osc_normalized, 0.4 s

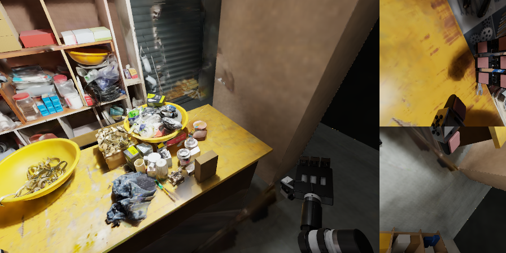R 517 -474 145, 76 18 -62, 19 -98 -6, 117, tips -37 85 167, 69 210 227, 67 239 202, 64 257 170. L 370 808 37, 86 38 -35, 51 -69 51, 73, tips -25 -98 157, -9 -170 179, -14 -192 154, -17 -213 128. Base. Camera 112 -4 816, 78 -2 -62, -3 -100 0

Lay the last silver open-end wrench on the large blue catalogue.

[0.000, 0.000, 0.000, 0.000, 0.000, 0.000, -1.00, 0.000, 0.000, 0.000, 0.000, 0.000, 0.000, 0.000, 0.000, 0.000, 0.000, 0.000, 0.000, -0.028, 0.101, 0.002, -0.017, -0.164, 0.027, -0.19, 0.000, 0.000, 0.000, 0.000, 0.000, 0.000, -0.007, -0.006, 0.005, 0.000, 0.000, 0.000, 0.000, 0.000, 0.002]
